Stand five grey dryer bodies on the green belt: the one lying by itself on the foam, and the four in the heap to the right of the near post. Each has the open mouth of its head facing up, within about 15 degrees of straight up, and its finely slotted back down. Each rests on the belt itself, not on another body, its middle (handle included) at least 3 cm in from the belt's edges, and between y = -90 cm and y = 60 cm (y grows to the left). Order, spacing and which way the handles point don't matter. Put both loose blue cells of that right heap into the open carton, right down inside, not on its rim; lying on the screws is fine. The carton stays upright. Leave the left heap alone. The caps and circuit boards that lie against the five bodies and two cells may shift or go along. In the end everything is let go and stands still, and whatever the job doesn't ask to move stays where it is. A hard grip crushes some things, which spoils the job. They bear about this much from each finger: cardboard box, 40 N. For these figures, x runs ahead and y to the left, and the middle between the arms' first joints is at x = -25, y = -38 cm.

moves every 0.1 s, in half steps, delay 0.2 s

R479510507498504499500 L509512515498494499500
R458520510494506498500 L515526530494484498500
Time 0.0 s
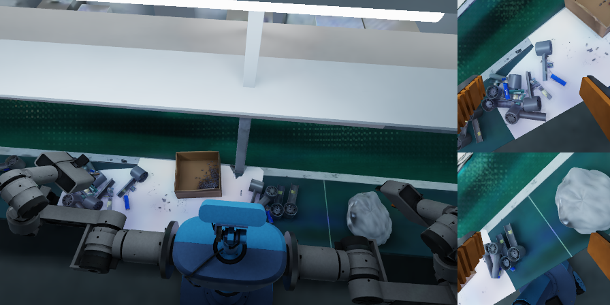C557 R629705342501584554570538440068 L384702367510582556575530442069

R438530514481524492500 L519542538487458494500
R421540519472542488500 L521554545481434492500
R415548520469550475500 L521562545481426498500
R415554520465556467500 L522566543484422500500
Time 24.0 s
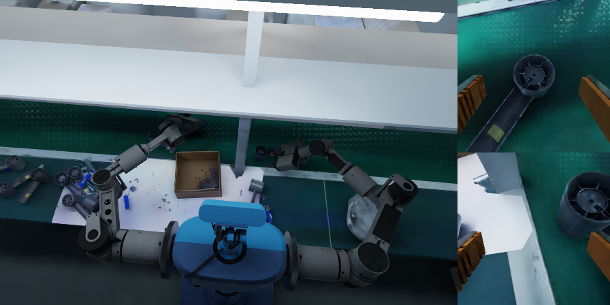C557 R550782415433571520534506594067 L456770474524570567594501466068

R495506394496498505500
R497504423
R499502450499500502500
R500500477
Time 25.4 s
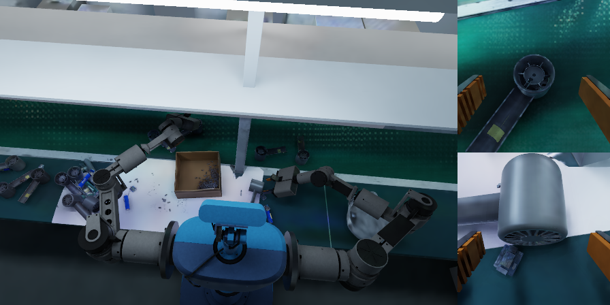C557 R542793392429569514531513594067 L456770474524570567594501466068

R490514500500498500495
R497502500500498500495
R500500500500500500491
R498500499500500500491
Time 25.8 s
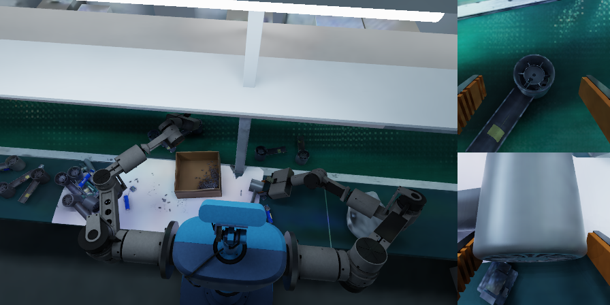C557 R540796392429569513531513594063 L456770474524570567594501466068

R498500499500500500491
R500500500500500500495
R500500500500500500491
R500500500500500500495
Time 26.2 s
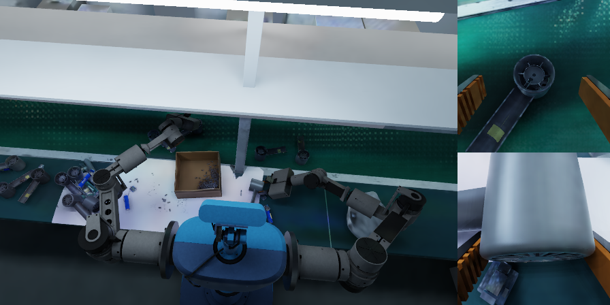C557 R540796392429569513530513594057 L456770474524570567594501466068

R500500500500500500495
R500500500500500500495
R500500500500500500505
R501488498 L508494481
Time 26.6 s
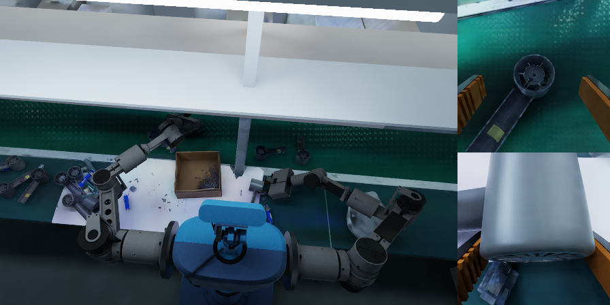C557 R540796392429569513530513594057 L456770474524570567594501466068

R501478498 L516488461503500500500
R491462498503496500500 L528484430
R481452498506494502500 L538482405
R462444500516486502500 L555478396502520494500
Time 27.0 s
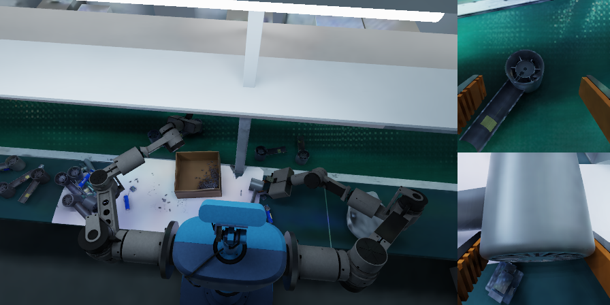C557 R539790391429569513528511595057 L461767462524570567594500466068

R446442500523480500500 L566474391504538485500
R434442499522480502500 L560472392502550484500
R430446498522480502500 L558470392500560487500
R431450496522482502500 L550472389495560493500
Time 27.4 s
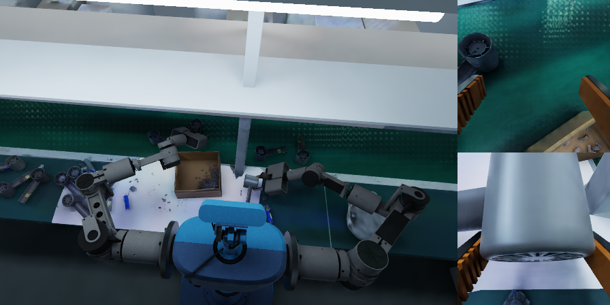C557 R529779391427567513517500598057 L473763441546566559582495442068

R430450498520482501500 L544476387490558500500
R440458498516484500500 L539478383487562507500
R450464496513488500500 L535478385486566512500
R465474495507494501500 L531478387484566510500
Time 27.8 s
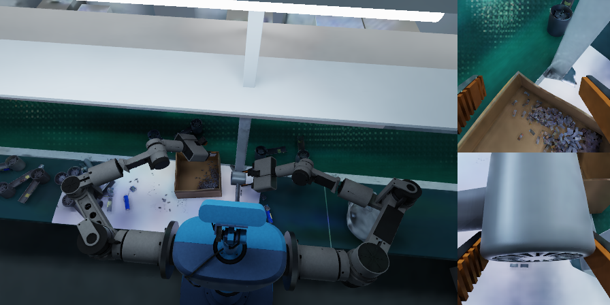C557 R514769391425564513504485599057 L483757416567569527545491411068

R478482498 L526482388484566510500
R490492500 L523486413489542507500
R496498499 L519490441493516502500
L510496472497506500500
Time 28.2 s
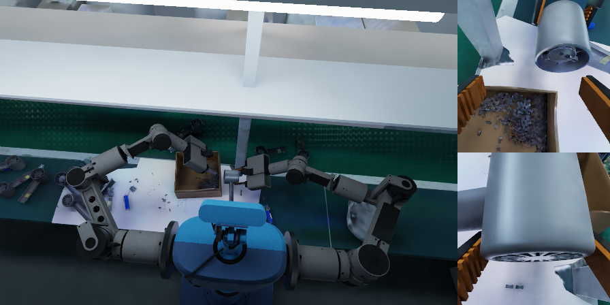C557 R509765390424564513501482598057 L490753393566575490503484401068

L502500494
hold
hold
L511514499500498503500
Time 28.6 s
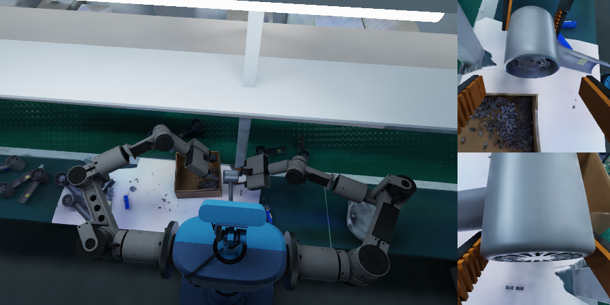C557 R509765390424564513501482598057 L491753391565575488502483401068

L522528497499494504500
L534540496
L542546495
L533538493
L521526496
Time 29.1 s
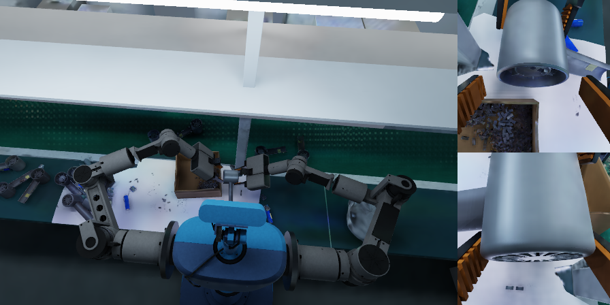C557 R509765390424564513501482598057 L498762389564576489504483402068

L510514497500498500495
L503502500500498500495
L500500500500500500491
L500500500500500500491
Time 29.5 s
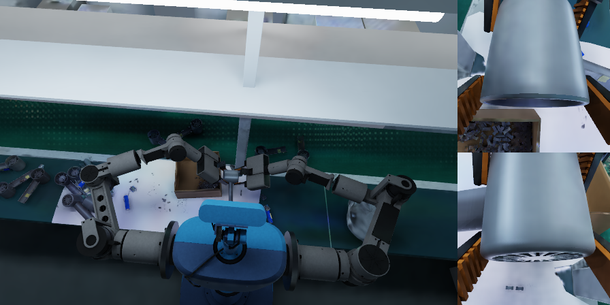C557 R509765390424564513501482598057 L500764389564576490505483402064

L500500500500500500491
L500500500500500500495
L500500500500500500495
L500500500500500500495
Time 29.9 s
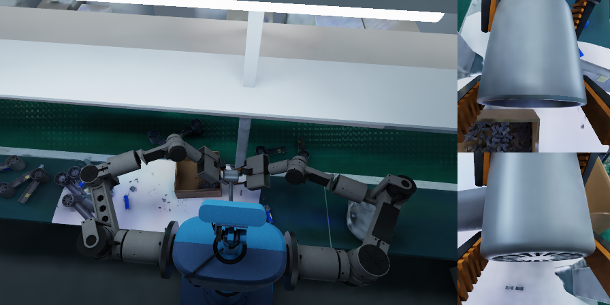C557 R509765390424564513501482598057 L500764389564576490505483402060

L500500500500500500505
hold
hold
R500500500500500500514
R500500500500500500511
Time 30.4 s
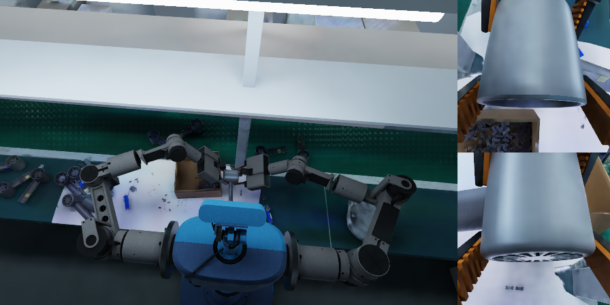C557 R509765390424564513501482598061 L500764389564576490505483402060

hold
hold
hold
hold
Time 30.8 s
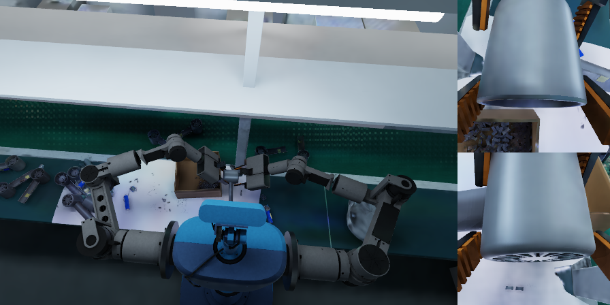C557 R509764390424564513501482598067 L499764389564576490505483402060

R508492496 L482494501
R516486492500498500500 L465490503
R529486490507486491500 L442470518484476500500
R537486483512476482500 L424454531469454501500
R536496477519464477495 L419464540462438500500
R535508472522454472495 L425480540454428499500
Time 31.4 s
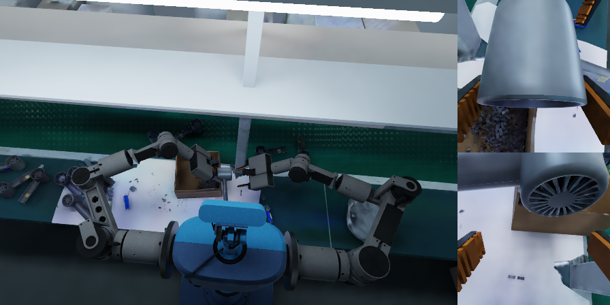C557 R514762387427568508490477597067 L488758393566575492522471407060

R537518466522450469491 L422490543451428497500
R540522466522446469491 L421496545451428494500
R543526462520446472491 L415500550452428493500
R542530460520446472491 L410502551452428493500
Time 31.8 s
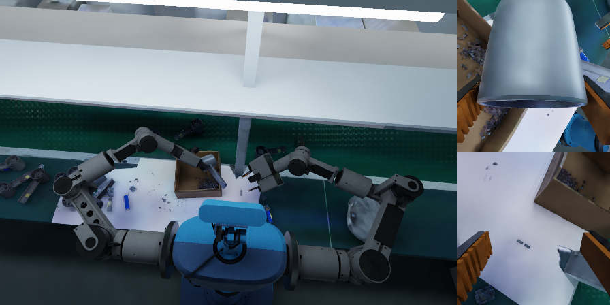C557 R523765380444583497448468579056 L471755402569572502563441450060

R545534456517444472491 L405506555451428491500
R545536454514442473491 L404510556452430490500
R545536454513442474491 L401516557450428489500
R545536456511442473492 L401518557450428486500
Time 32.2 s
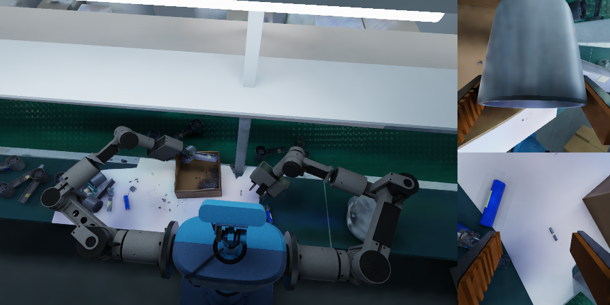C557 R534773370469594489411475539040 L449757415570570515567429523060

R544534458508442473500 L400520558452430483500
R541532458507442475500 L397524559454430484500
R541532461506452479500 L400528558452428483500
R541530464504462483500 L401530560455428479500
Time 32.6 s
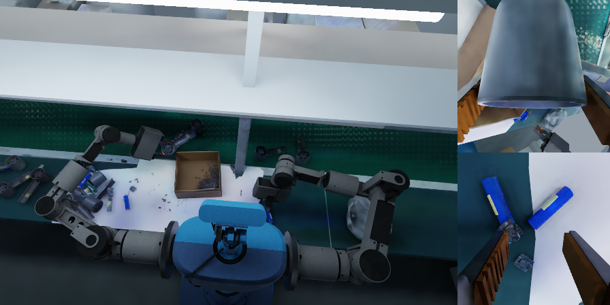C557 R542780362491599487400491499034 L429761426568569525535440572060

R531520474502478488500 L405534558456430478500
R521514481499492494500 L407538556456430478500
R510508490 L405544555459430478500
L401548557460432476500
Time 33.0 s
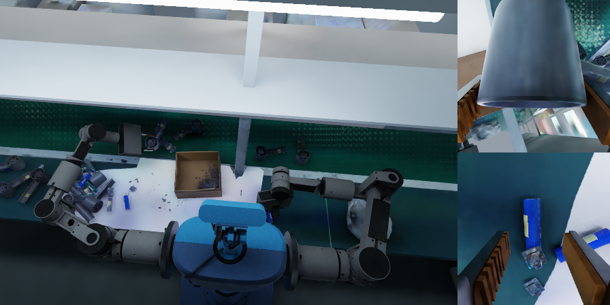C557 R549785355503599488402500480034 L405770441561569538472474592060

L409552553469448481500
L413558548478462485500
L439548535489478491500
L464534523497492498500
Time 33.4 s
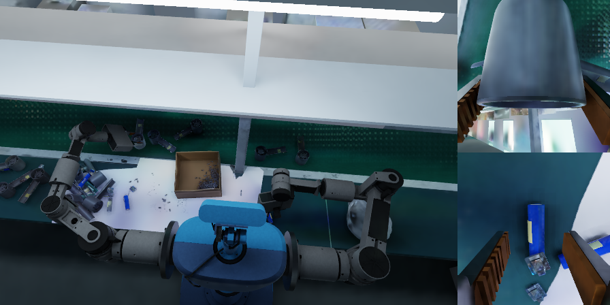C557 R549785355503599488402500480034 L385781452555570546438498578060

L483516512
L498504503
hold
hold
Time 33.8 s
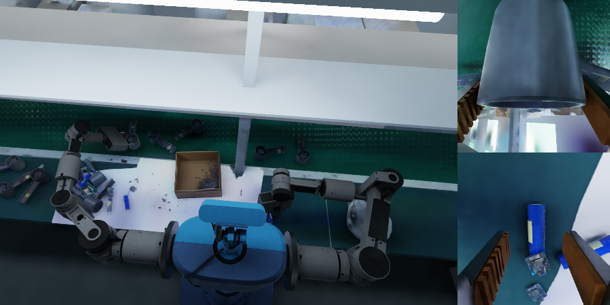C557 R549785355503599488402500480034 L382784454554570546436499577060

hold
R500512487 L500506500
R501526473500498503500 L499512502
R501548473 L499514502
R503566480 L500516500
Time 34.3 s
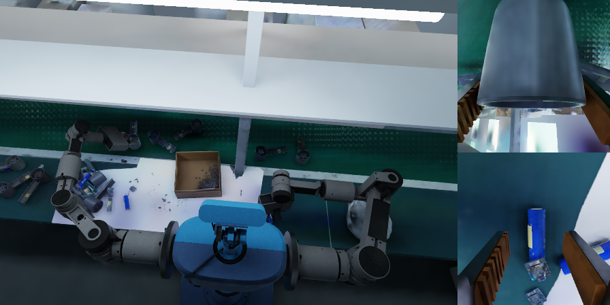C557 R549788352502599488402500479034 L382785454554570546436499577060

R501552486 L501514498
R501536493 L502510501
R501518498500500500495 L500506500500500500514
R501504498498500499495 L500502500500500500508
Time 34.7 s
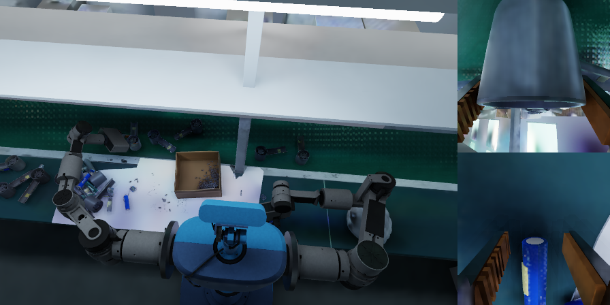C557 R549799349502599488402499479033 L382788454554570546436499577063

R500500500500500500491
R500500500500500500491
R500500500500500500491
R500500500500500500491
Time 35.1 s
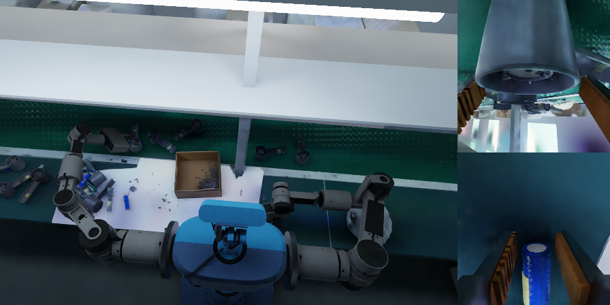C557 R550799349502599487402500479023 L382788454554570546436499577068

R500500500500500500491
R500500500500500500495
R500500500500500500492
R500500500500500500495
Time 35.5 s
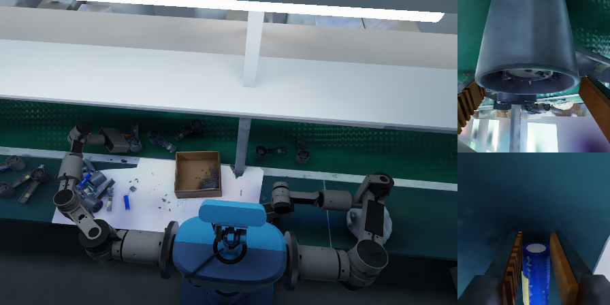C557 R550799349502599487402500479017 L382788454554570546436499577068

R500500500500500500495
R500500500500500500495
R500500500500500500505
R497488500497500513500 L494492495
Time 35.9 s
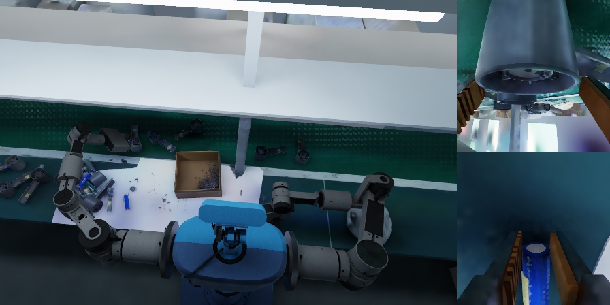C557 R550799349502599487402500479017 L382788454554570546436499577068

R496476499494500526500 L489484488
R499474502491502549500 L478472483
R499474502485502570500 L472464478
R483436518499488546500 L474448482500494500500
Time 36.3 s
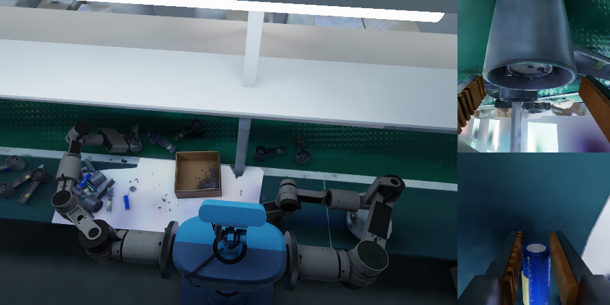C557 R548795349474595481407470478018 L379784451555570546436499577068

R465398534519474518500 L481436485503490500500
R440408547538448517500 L487440487506492499500
R424430560549432519500 L492450491503492500500
R423448559552430516500 L497466495
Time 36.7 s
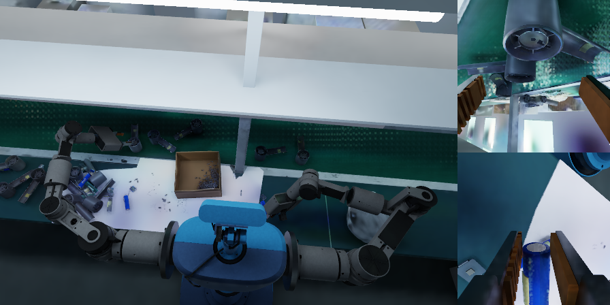C557 R541779355460591485422459452018 L376773448553569549433499574068

R425458558553428514500 L497478495
R428466555552428511500 L498490496
R428470552554428510500
R426472548555428505500
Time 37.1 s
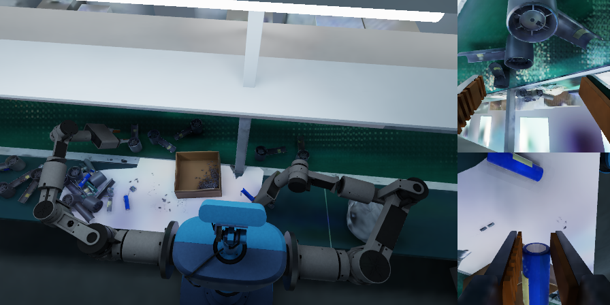C557 R525769368455589498468482407018 L375768447552569551431498572068

R426474548554430502500
R424478547556430501500
R425480545555430498500
R429484541555430495500
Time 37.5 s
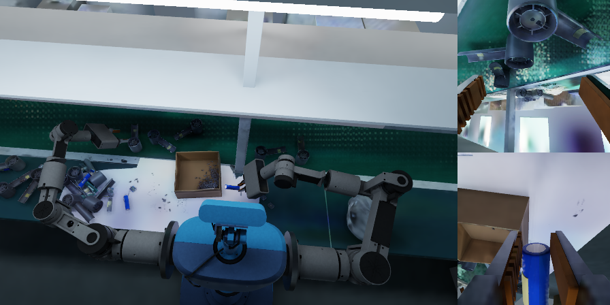C557 R509763379450586510523524406018 L375768447552569551431498572068

R429490538556432494500
R433494536556432491500
R436496536556432488500
R440500534558432485500
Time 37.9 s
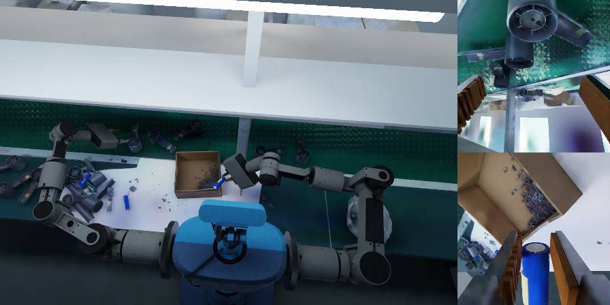C557 R493760390446582521571557459018 L375768447552569551431498572068

R445506530557434484500
R455514528555434480500
R460520524556434478500
R468532521556436475500
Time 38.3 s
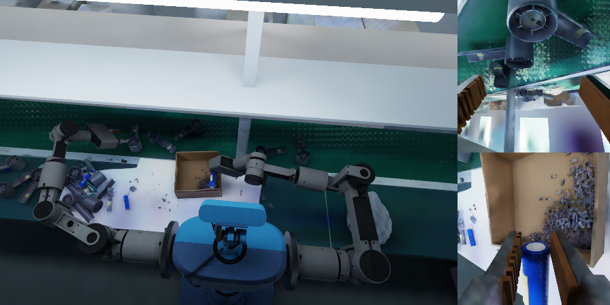C557 R482762397445579528583548527018 L375768447552569551431498572068

R476540517554436471500
R490562513548440469500
R501584511543448468500
R501576508522470482500
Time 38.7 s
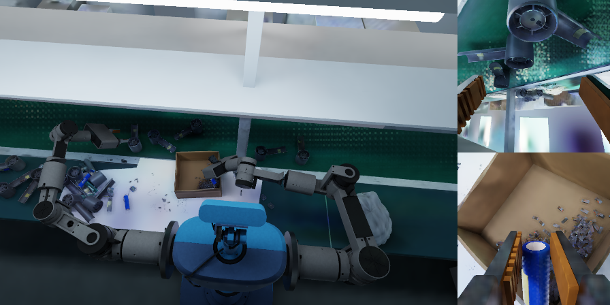C557 R478771401447578534567514573018 L375768447552569551431498572068

R498558506507490495500
R498528503
R498506499
hold
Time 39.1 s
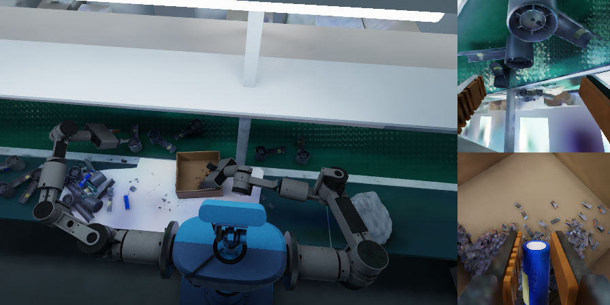C557 R478783402450579535557500582018 L375768447552569551431498572068

hold
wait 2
R498510499
R498522499
R500522500
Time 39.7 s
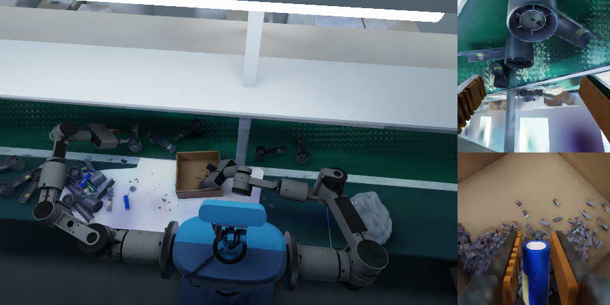C557 R478784403450579535557500582018 L375768447552569551431498572068

R500518500
R500510500500500500514
R501502498500500500514
R498500499
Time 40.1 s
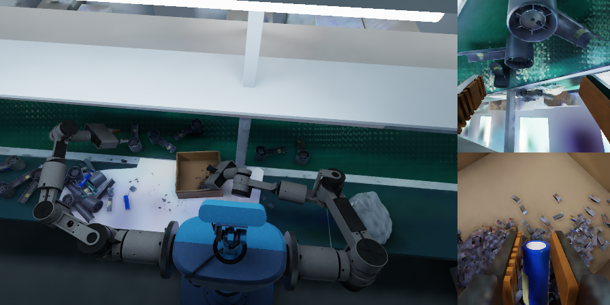C557 R478787403450579535557499582027 L375768447552569551431498572068

hold
hold
hold
R512480494
